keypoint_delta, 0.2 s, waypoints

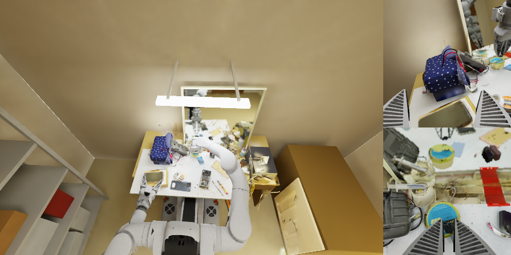R 32 1228 784, 2 92 39, 100 0 -6, 17. L -276 1087 482, 7 34 94, 94 29 -18, 119. Camera 1313, -1 76 65, 100 1 0

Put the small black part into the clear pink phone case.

R500498501506500500495500501
